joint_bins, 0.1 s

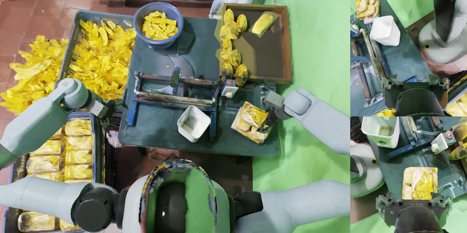R joints 87 33 -147 108 60 -28 -36, 381 -365 206, 5 11 -99, 90 -43 0, 99. L joints 132 8 -94 -115 -15 -4 68, 349 249 242, 2 -38 -93, -84 49 -22, 90. Camera 47 9 1297, 29 1 -96, 6 -100 1

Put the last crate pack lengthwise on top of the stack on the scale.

done
